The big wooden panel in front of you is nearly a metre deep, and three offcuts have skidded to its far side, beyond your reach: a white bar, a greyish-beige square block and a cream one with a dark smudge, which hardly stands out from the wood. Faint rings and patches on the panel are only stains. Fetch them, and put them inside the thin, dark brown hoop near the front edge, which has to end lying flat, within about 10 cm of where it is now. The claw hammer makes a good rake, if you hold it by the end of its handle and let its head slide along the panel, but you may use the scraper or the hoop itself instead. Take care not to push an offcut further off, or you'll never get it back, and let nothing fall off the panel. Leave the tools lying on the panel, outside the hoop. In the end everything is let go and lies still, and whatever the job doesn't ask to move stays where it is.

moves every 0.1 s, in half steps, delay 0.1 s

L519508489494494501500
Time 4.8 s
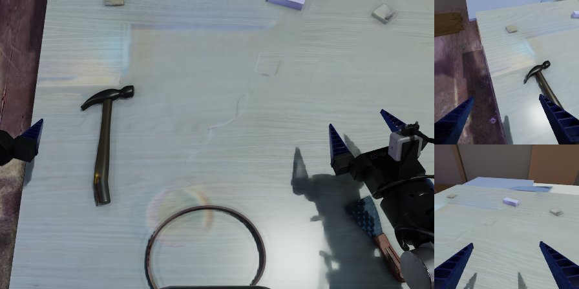C571 R578680327471525592595499530104e602692206 L423680325522555580597498475104e396685227

L535516476488488504500
L563522460481484507500
L579530447475480508500e483450557
L592532443475480508500e491436582
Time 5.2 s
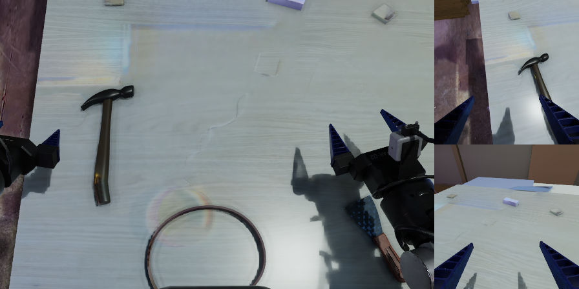C571 R578680327471525592595499530104e602692206 L431685318511565575599497488104e395681233

L588536442473478508500
L588532444475478506500
L578530445475478506500e519346608
L556522459481484505500e533388582
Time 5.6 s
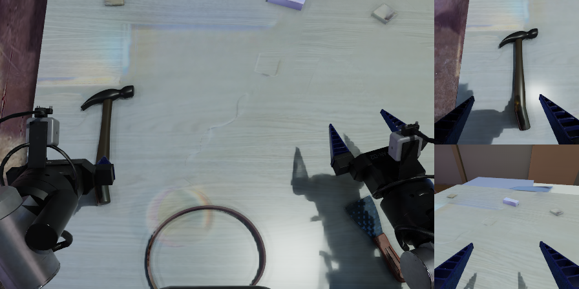C571 R578680327471525592595499530104e602692206 L450693306498579561600497507104e395662251

L537512478488490504500
L521506491494496501500
L504500499e505484507
L498500500e498488500
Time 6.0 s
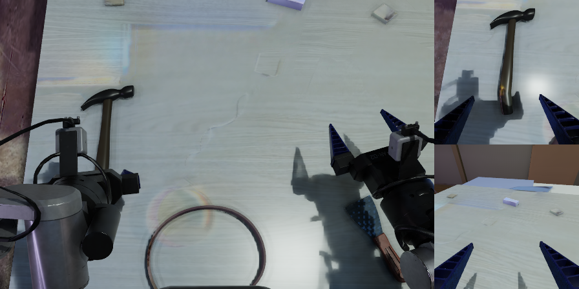C571 R578680327471525592595499530104e602692206 L457696301493584554599500514104e400649262

hold
hold
hold
L501522496500500500462
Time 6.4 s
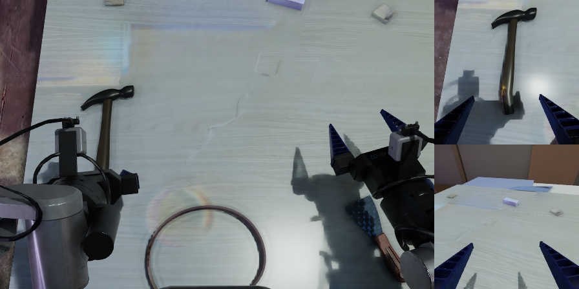C571 R578680327471525592595499530104e602692206 L457696301492584554599500514104e400649262

L501544492500500500462
L499566482498500500476
L499572480498500500494e490506489
L501558482e491488493
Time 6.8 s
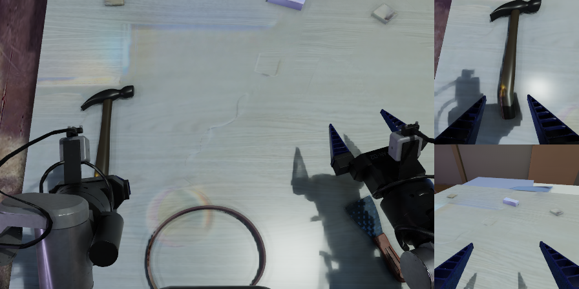C571 R578680327471525592595499530104e602692206 L457705300492583555599499515066e399652261

L496536490
L499526496
L499526494
L499516496498500500460e498480502
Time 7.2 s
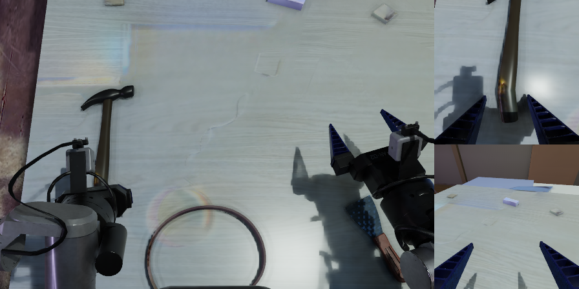C571 R578680327471525592595499530104e602692206 L457712298492584554599500514066e398651260

L500506498498500500460e499468504
L500500500500500500460
L500500500500500500468
L500500500500500500469
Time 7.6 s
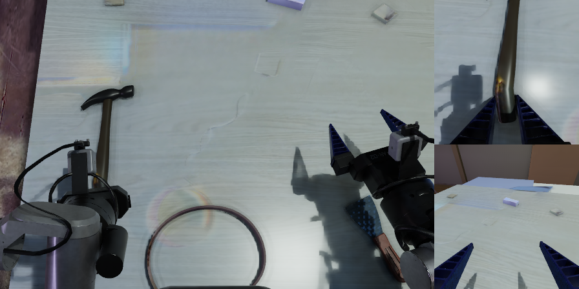C571 R578680327471525592595499530104e602692206 L457713298493584554599500514032e398649261

L500500500500500500469
L500490502
L503478506500500502490
L513482532509504503490
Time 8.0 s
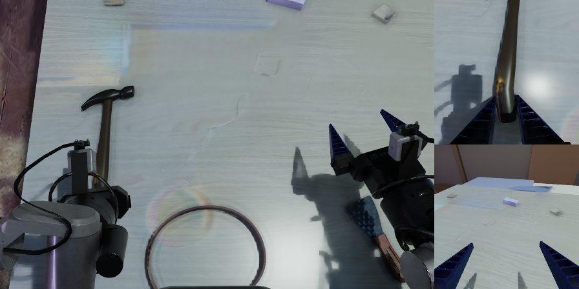C571 R578680327471525592595499530104e602692206 L458712298493584553599500514032e399648261

L521490557514506502490e519488519
L528498573516508501490e524492523
L536496587519508503490
L538498589518508501490
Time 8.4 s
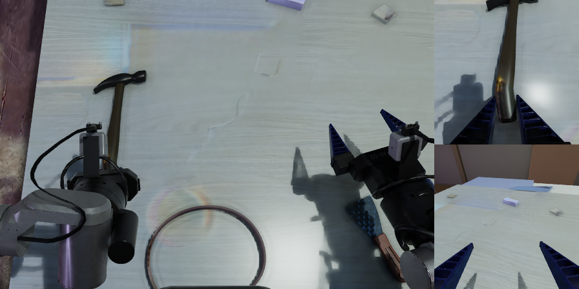C571 R578680327471525592595499530104e602692206 L462711310494578562600500509032e402647265

L536496587520510501490
L534498586518508501490
L536498586518508501490
L527496569514506500490
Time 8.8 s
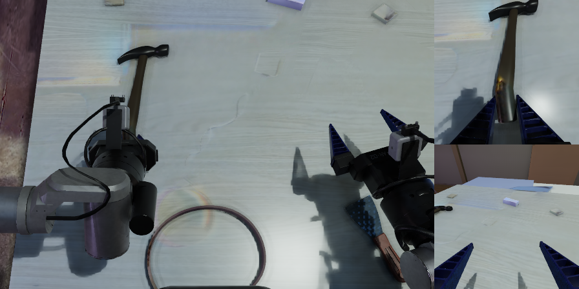C571 R578680327471525592595499530104e602692206 L470711328498569572600500503032e408650269

L520498548510504500490
L510498525506502501490
L504498510
L501496504
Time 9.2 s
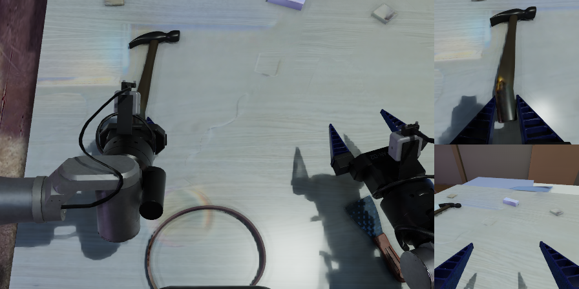C571 R578680327471525592595499530104e602692206 L474711336500565576600500500032e412652271

L500496502
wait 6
L502498526
L502498550502498500490
L503498583
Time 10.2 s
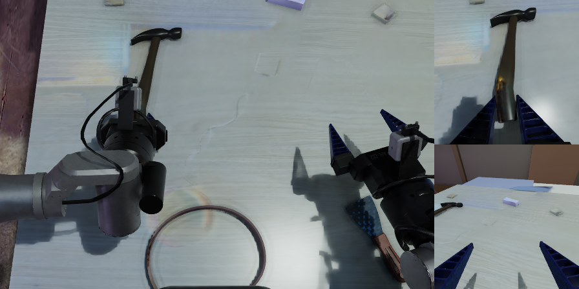C571 R578680327471525592595499530104e602692206 L474710340500565576600501499032e413651271

L502498603500494498490
L504496613502494498490
L504498613e558516521
L507500608e566518522
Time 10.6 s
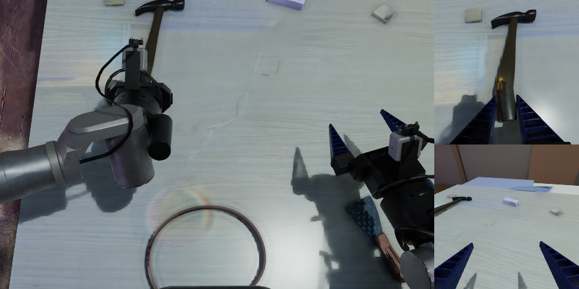C571 R578680327471525592595499530104e602692206 L476710361499564577600501501032e421652275

L504502605
L480500578498494498490
L456498554500492498490
L430502529500492500490
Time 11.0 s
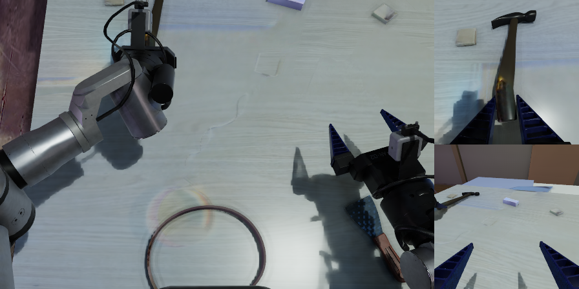C571 R578680327471525592595499530104e602692206 L475709379499564577600500502032e432653279

L419504513498492500490
L423506498498488500490
L440506489500484498490
L480508463498474498490e495518495
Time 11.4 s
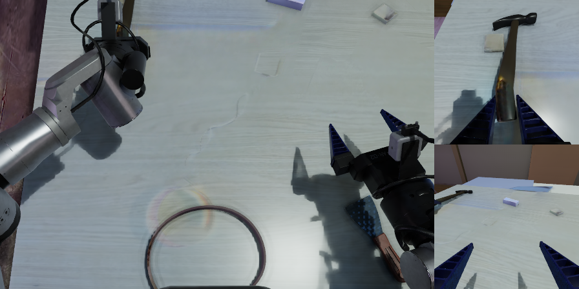C571 R578680327471525592595499530104e602692206 L461709382494563577600500508032e427653278

L507508440498464500490e521522503
L534512420498464498490
L537510411496466501490
L523508399496476501490
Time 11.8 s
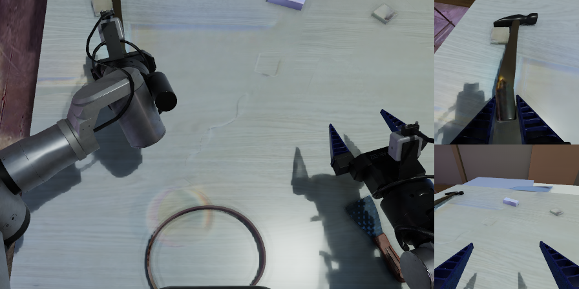C571 R578680327471525592595499530104e602692206 L462709370475563573594499533032e429656277

L513504389498488500490
L500508383
L496510381
L493508380
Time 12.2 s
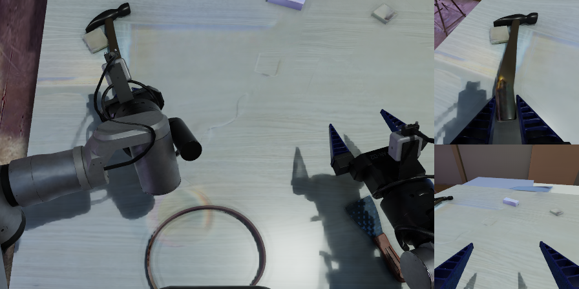C571 R578680327471525592595499530104e602692206 L465709347469564571591499541032e427657276

L495508377
L495508379
L494506382e514386524
L493496414501504506490e525406520
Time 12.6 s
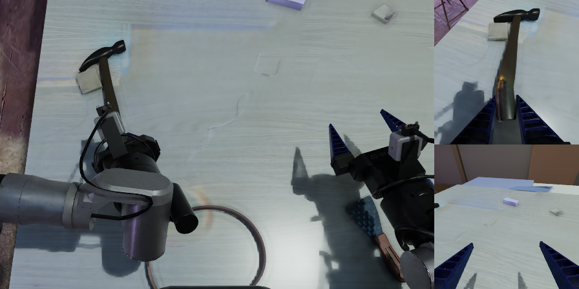C571 R578680327471525592595499530104e602692206 L464710322469565569590498543032e422653276

L497496440501506506490
L511500482498512502490
L523502519498520502490
L560500545500522500490e531464507
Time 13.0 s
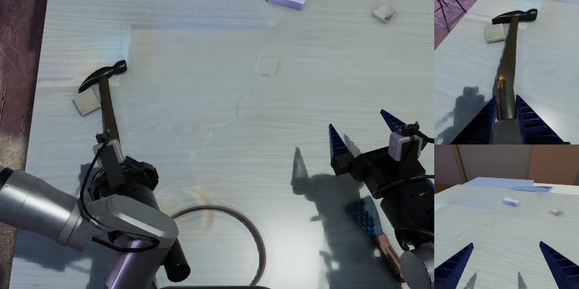C571 R578680327471525592595499530104e602692206 L465710314473564572593500536032e427640278

L586500555500520500490e559466515
L608496556502520502490
L609500550502514502490
L617498548500514498490
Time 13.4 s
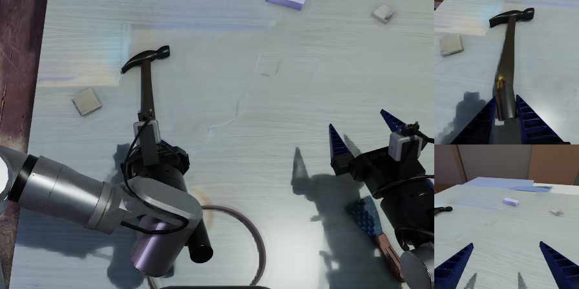C571 R578680327471525592595499530104e602692206 L484710324484564575598501521032e437636280

L617498548500514498490
L615498549502514498490
L615498549500514500490
L598498543500512500490
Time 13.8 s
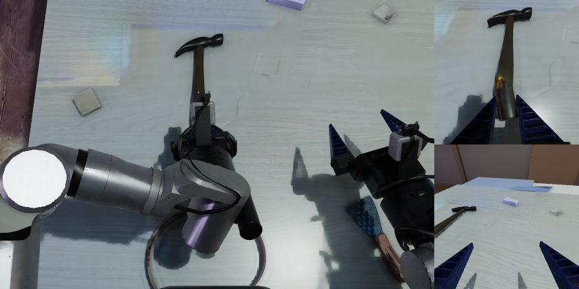C571 R578680327471525592595499530104e602692206 L509710334493564576600501509032e453638281

L583498536502510498490e555526491
L548506521e531526493
L524518508
L507516503
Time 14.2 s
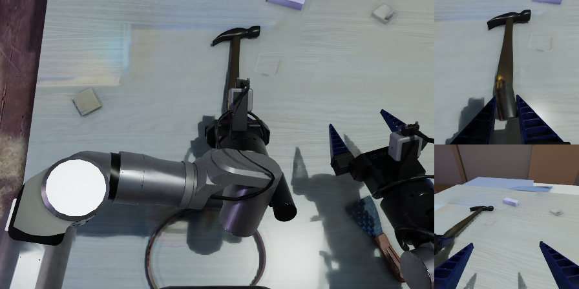C571 R578680327471525592595499530104e602692206 L523710340498563578600500502032e463642280

L500512498
L497510496
L499508496
L499508496
L499508496
L499508496
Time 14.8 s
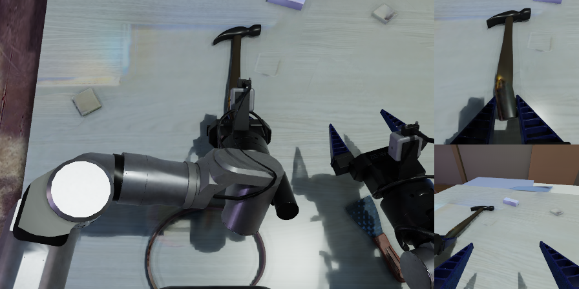C571 R578680327471525592595499530104e602692206 L524711341498563578600500502032e464643279

L500506498
hold
hold
hold
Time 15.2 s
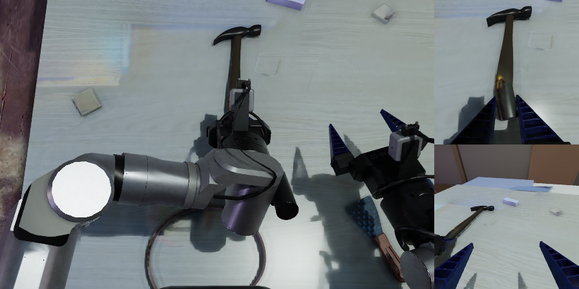C571 R578680327471525592595499530104e602692206 L524711341498564577600500503032e464643279

hold
L500500498498502500535
L500500498498502500535
L488476504502500500527
L481456505502500500508
L459436507498496500508
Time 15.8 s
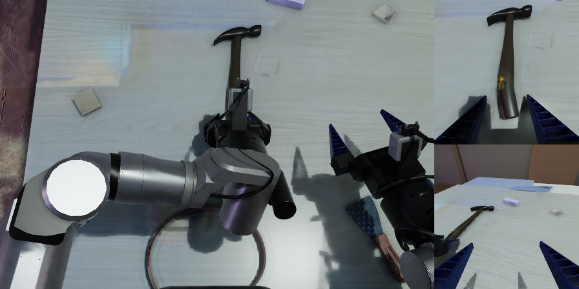C571 R578680327471525592595499530104e602692206 L523710340499564577600500502065e462641280

L444426505494494501508
L416448507484488499500
L395476504471480498500
L376492507465474497500e421500500
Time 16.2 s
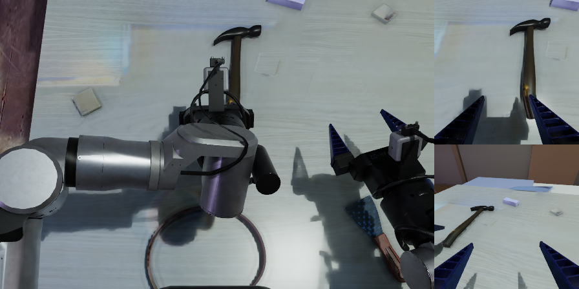C571 R578680327471525592595499530104e602692206 L509700341494572569600500509072e450634281

L370496508465472493500e420510496
L363500507462470490500
L365498507462470490500
L365498507464468487500
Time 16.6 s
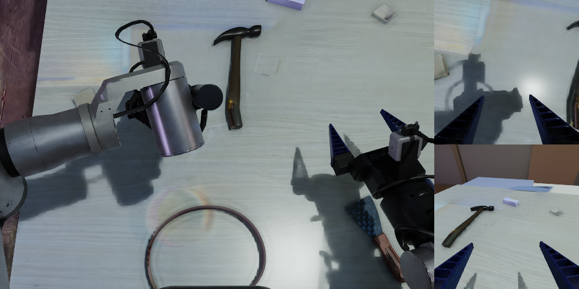C571 R578680327471525592595499530104e602692206 L482700341488589544596500528072e435634280

L365498507466468487500
L374498508468472487500
L384498506469474485500
L412498504478478487500
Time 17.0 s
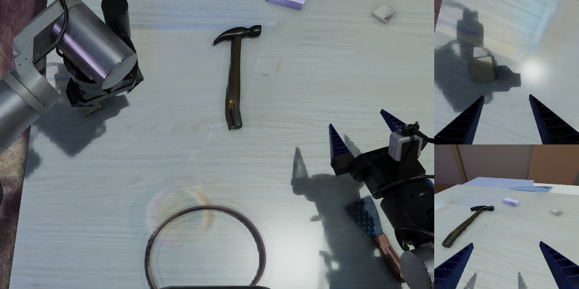C571 R578680327471525592595499530104e602692206 L456700342491598518589500546072e428634278

L439500501487484492500
L475500498493494495500
L491498497
L499496496
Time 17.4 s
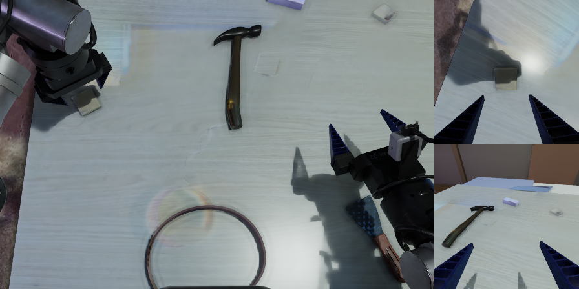C571 R578680327471525592595499530104e602692206 L446700343495599509584499554072e428635279

L499496496
L499498496
L500498498
hold
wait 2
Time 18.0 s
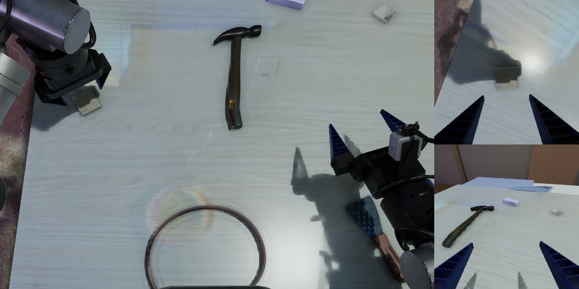C571 R578680327471525592595499530104e602692206 L446700343495600509584500554072e428635279

hold
L497520505
L493542507
L491554509
L493550509500502502500
L495538507
